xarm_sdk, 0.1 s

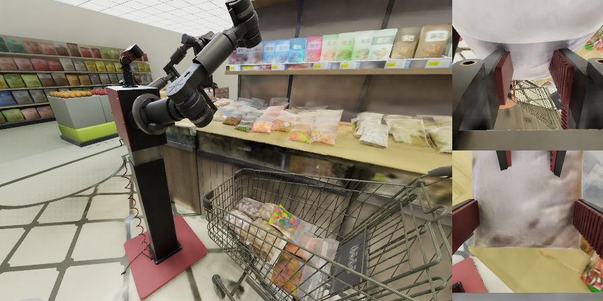R 403 48 222, 44 52 -74, 86 -49 16, 83. L 421 77 238, -6 -43 -90, 86 -48 17, 30. Camera -266 -973 360, 58 71 -40, 78 -63 0
right.set_servo_cartesian([402.9, 47.7, 222.5, 167.6, -41.0, 68.5])
right.set_gripper_position(826)
left.set_servo_cartesian([421.1, 76.6, 237.6, 169.1, 23.7, 56.6])
left.set_gripper_position(296)

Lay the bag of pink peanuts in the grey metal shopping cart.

right.set_servo_cartesian([403.0, 47.7, 222.6, 167.5, -41.1, 68.6])
right.set_gripper_position(850)
left.set_servo_cartesian([421.0, 76.6, 237.5, 169.2, 23.7, 56.6])
left.set_gripper_position(0)
